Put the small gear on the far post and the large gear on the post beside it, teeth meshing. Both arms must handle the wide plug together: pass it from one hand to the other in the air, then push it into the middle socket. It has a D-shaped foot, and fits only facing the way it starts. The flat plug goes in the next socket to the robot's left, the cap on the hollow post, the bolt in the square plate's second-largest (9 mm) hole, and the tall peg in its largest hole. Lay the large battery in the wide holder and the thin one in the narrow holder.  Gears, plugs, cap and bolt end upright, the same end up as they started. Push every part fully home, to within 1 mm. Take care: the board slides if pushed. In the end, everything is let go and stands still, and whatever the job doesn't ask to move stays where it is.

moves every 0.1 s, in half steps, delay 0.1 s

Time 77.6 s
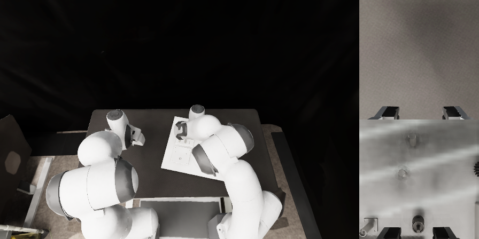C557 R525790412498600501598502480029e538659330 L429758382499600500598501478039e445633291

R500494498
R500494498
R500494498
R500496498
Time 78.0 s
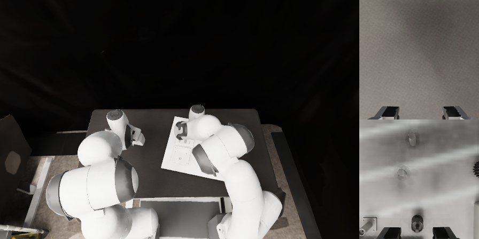C557 R525790412499600501598501480029e538659330 L429758382499600500598501478039e445633291

hold
hold
hold
hold
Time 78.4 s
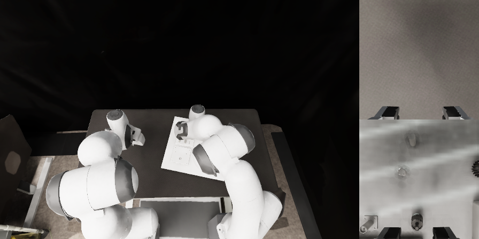C557 R525789412498600501598502480029e538658330 L429758382499600500598501478039e445633291

hold
R500510500
R500520500
R500526500
R500526502
R500528504
R500530506
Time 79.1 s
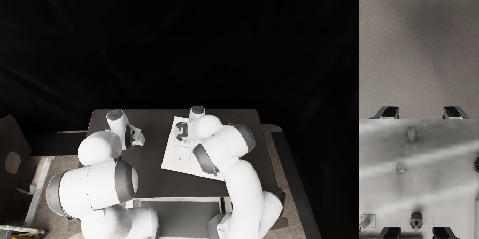C557 R525791411498600500598502480029e538659330 L429758382499600500598501479039e445633291

R499532508
R499534508
R499528508
R499522510
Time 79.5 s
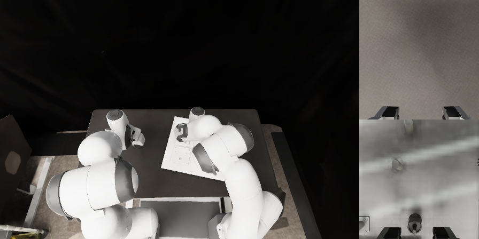C557 R526793411499600500598501480029e538660331 L429758382499600500598501479039e445633291

R497518512
R497514512
R495514512
R495512512
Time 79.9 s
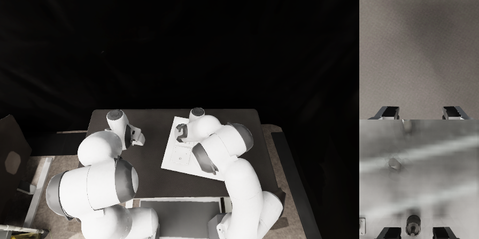C557 R526794411499600500598501480029e538661332 L429758382499600500598501479039e445633291

R497510510
R497506508
R498502504
hold
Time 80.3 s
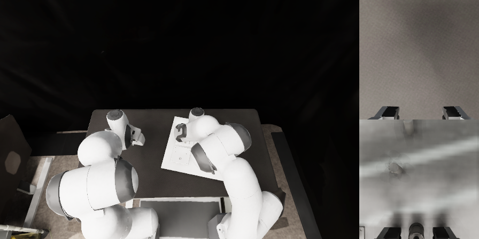C557 R525796412499600501598501479029e537662333 L429758382499600500598501479039e445633291

hold
R502496498
R502498498
R502498498
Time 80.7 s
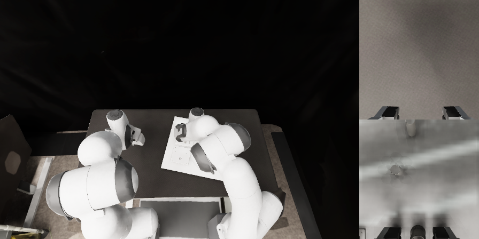C557 R525796412498600501598502480029e537663333 L429758382499600500598501479039e445633291

R502498498
R502498498
R502498498
R502498498
R502498498
R502498496
R502498498
R502498498
R502498496
R502498496
R502498498
R502496498
R500496498
hold
R500498498500500500472
R500500500498500500472
R500500500498500500485
R500502500498500500488
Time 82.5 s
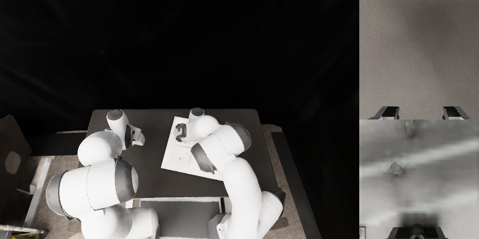C557 R525796412498600501598502480013e537662333 L429758382499600500598501479039e445633291

R500502500500500500488
R500502500498500500488
R490482501
R478462504
R443440509
R411422515
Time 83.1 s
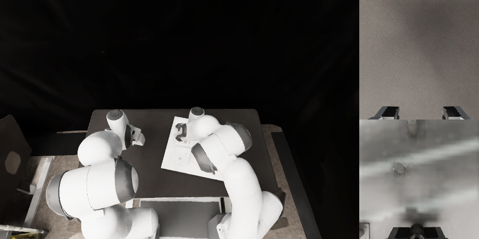C557 R524794412497600500598502480013e537661332 L429758382499600500598501479039e445633291

R417446513
R439476509
R468506507502504494490
R489522509501504492490
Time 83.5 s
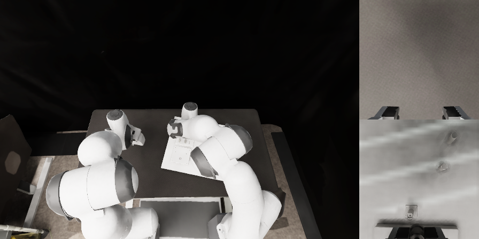C557 R513785413495600500598505481013e536658328 L429758382499600500598501479039e445633291

R493526511501504492490
R489528513502502494490
R485526515504502494490
R485522515504502494490
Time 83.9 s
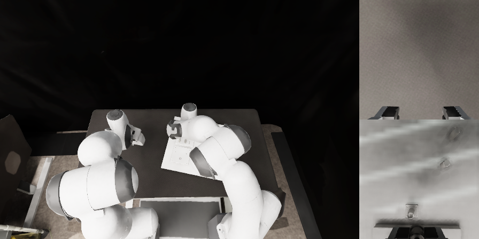C557 R513787412496600499598504481013e535659328 L429758382499600500598501479039e445633291

R485518513504502494490
R487514513504504496490
R489514513504504496490
R489512513504504496490
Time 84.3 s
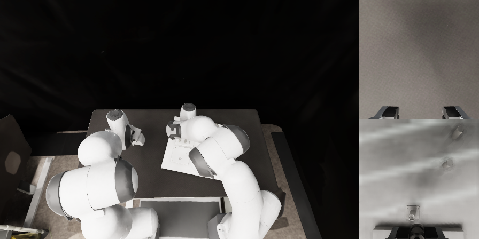C557 R512788412496600499598503481013e535660329 L429758382499600500598501479039e445633291

R489512513504504496490
R491512511
R493510509
R496508504
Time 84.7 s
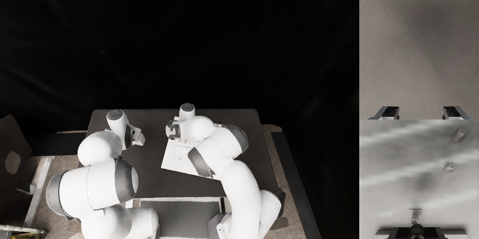C557 R511789413498600500598502480013e534661329 L429758382499600500598501479039e445633291

R498504502
hold
hold
R502496498
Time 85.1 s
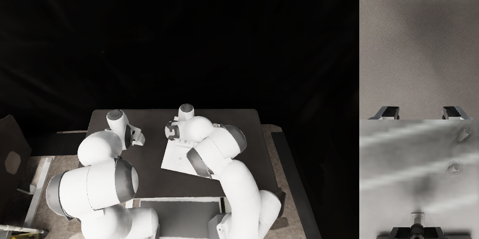C557 R511790414499600501598502479013e533662330 L429758382499600500598501478039e445633291

R502496498
R502496498
R502496498
R502496498
R502496498
R502496498
R502496498
R502496498
R502496498
R502498498
R502498496
R502500496
R502500496
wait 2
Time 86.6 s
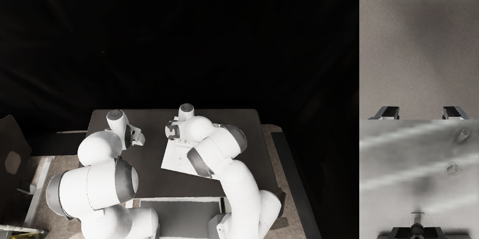C557 R511789414498600501598502479013e533662330 L429758382499600500598501478039e445633291

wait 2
R500504500
R500508498
R500508500
R500508500
R500506502
R500506504
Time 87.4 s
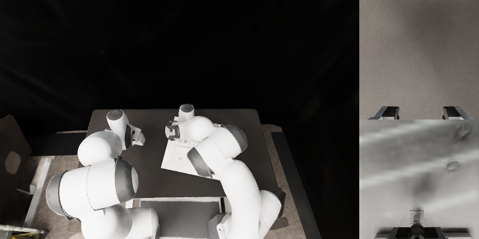C557 R511790413498600500598502479013e533662330 L429758382499600500598501478039e445633291

R500506504
R500508504
R500508504
R500508504
R500508504
R500508504
R498508502
R498506502
R498504502
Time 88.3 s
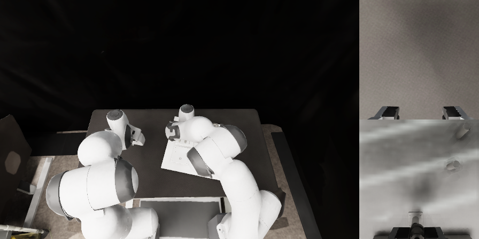C557 R511791413499600501598502479013e533662330 L429758382499600500598501478039e445633291

R498502504
R498502502
R498502502
R498504502
R498504502
R498504502
R498506502
R498506500
R500504500
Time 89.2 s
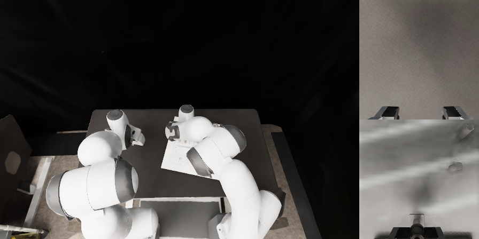C557 R511791414498600501598502480013e533663330 L429758382499600500598501478039e445633291

R500502500
R500500500
hold
hold
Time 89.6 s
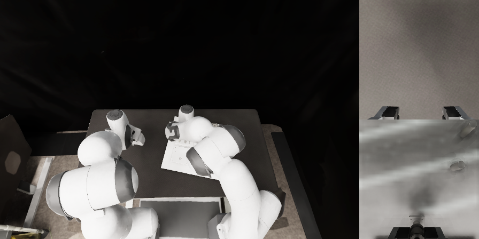C557 R511792414498600501598502479013e533664331 L429758382499600500598501478039e445633291

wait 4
R500502498
R500506498
R502512496
R504518496
R504518496
R504520494
R503526492
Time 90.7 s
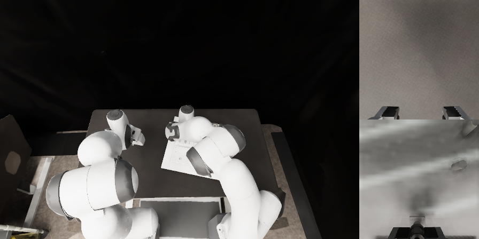C557 R511793414498600501598502479013e533664331 L429758382499600500598501478039e445633291

R503526492
R505532490
R500500500
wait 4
R500502500
R500504500
R500506500
R500506500
R500508500
R500508500
R500508500
R500508500
R500508500
R500508500
R500508500
R500508500
R500508500
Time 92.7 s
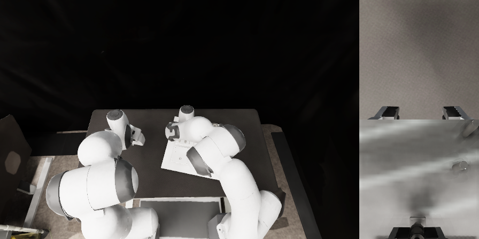C557 R511793414498600501598503480013e533664331 L429758382499600500598501478039e445633291

R500508500500502500514
R500508500500502500514
R500508500500502500514
R500504500
hold
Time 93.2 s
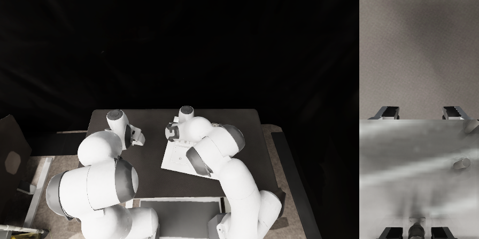C557 R511794414498600500598502480026e532665332 L429758382499600500598501478039e445633291

R500494504
R500492502
R500474500
R500456498
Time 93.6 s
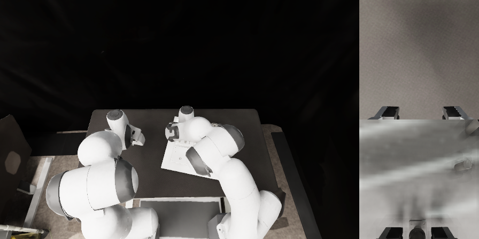C557 R511795414498600501598502479026e532665332 L429758382499600500598501478039e445633291

R514432499
R530412500
R562430501496498498509
R588456501496498498509
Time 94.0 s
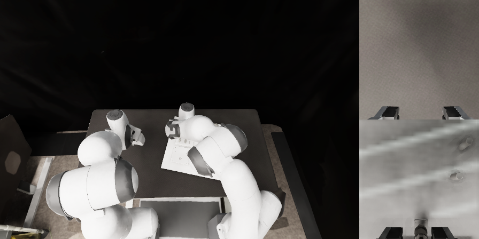C557 R511788417497600503598504479027e534662331 L429758382499600500598501478039e445633291

R598482498494498498507
R604502498494496498500
R602510500494494496500
R592510501496492498500
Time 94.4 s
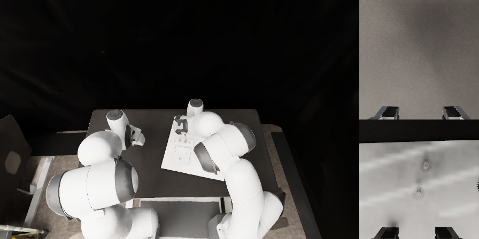C557 R524785420497600502597503477033e540659332 L429758382499600500598501478039e445633291

R587512503496492498500
R578512502498492498500
R568514503498494498500
R556514502498494498500
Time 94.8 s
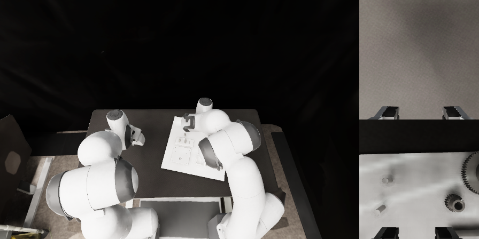C557 R537786422498600501597502477033e544660334 L429758382499600500598501478039e445633291

R536512497500492500500
R530510498500492500500
R524510498500492500500
R524510498500494500500
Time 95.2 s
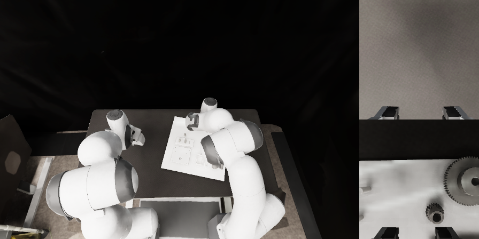C557 R543788423498600501597502477033e546660336 L429758382499600500598501478039e445633291

R522510498
R522510498
R520510498498494500500
R520510498498494502500
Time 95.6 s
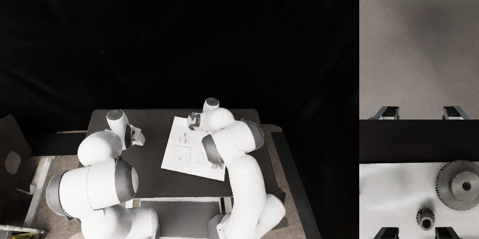C557 R546789424499600501597501477033e547661337 L429758382499600500598501478039e445633291

R516508499500494502500
R510506499500494502500
R504506500500494502500
R500504498500494502500
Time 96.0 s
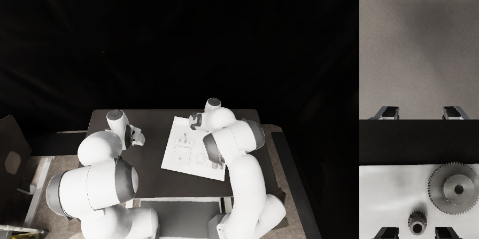C557 R549789424499600501597501477033e548661338 L429758382499600500598501478039e445633291

R500504498500494502500
R500504498
R502504498
R502504498
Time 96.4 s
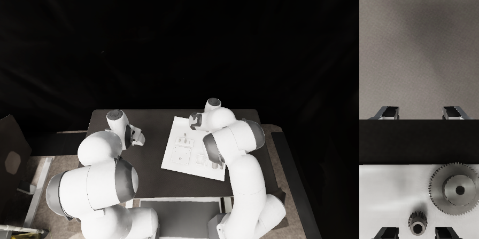C557 R548790424499600501598501479033e548661338 L429758382499600500598501478039e445633291

hold
hold
hold
hold
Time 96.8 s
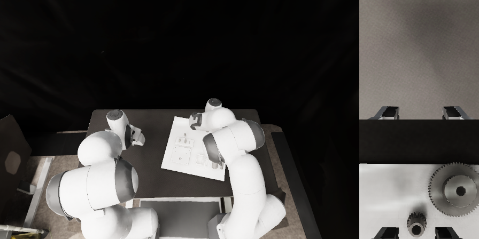C557 R549790424498600501598502480033e548661338 L429758382499600500598501478039e445633291

hold
R500506498
R500512498
R500516498
R502520500
R502520500
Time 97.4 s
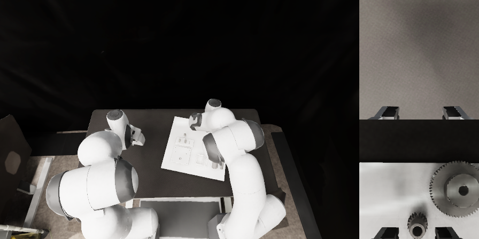C557 R549791424498600501598502480033e548662339 L429758382499600500598501478039e445633291

R500522502
R500516502
R498510504
R498504506
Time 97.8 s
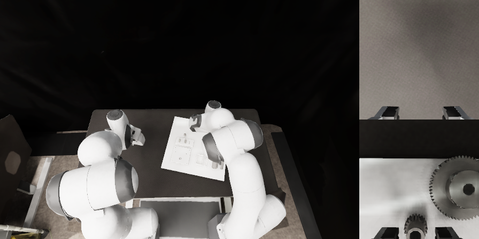C557 R549794423498600501598502480033e548663340 L429758382499600500598501478039e445633291

R498500506
R498500506
R500500506
R500500506
R500502504
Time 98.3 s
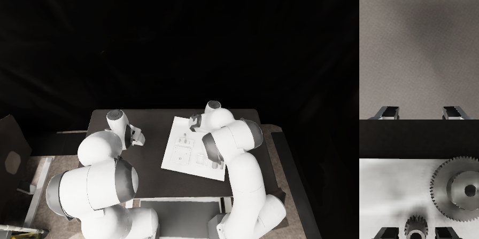C557 R549794423498600501598502480033e548664340 L429758382499600500598501478039e445633291

hold
hold
hold
hold
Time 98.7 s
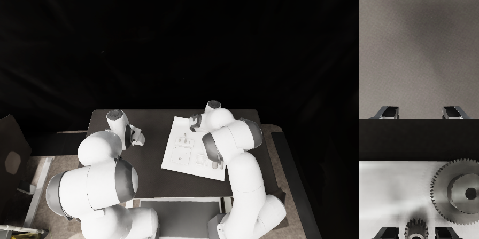C557 R549795424498600501598502480033e548664340 L429758382499600500598501478039e445633291

hold
hold
R500498498498500500468
R500498498498500498468
R500498498498500498482
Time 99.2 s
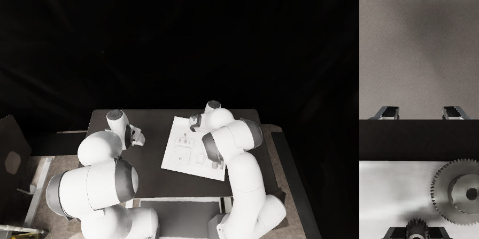C557 R549795424498600501598502480017e548664340 L429758382499600500598501478039e445633291

R500498498498500498486
R500498498500500498486
R500498500500500498486
hold
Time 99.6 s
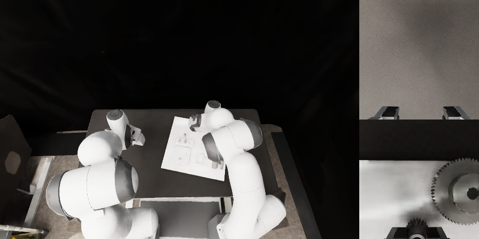C557 R548795424498600500598502480015e548664340 L429758382499600500598501478039e445633291

hold
R496484502
R492468505
R470458520
R448452532
R444458533
R443466535
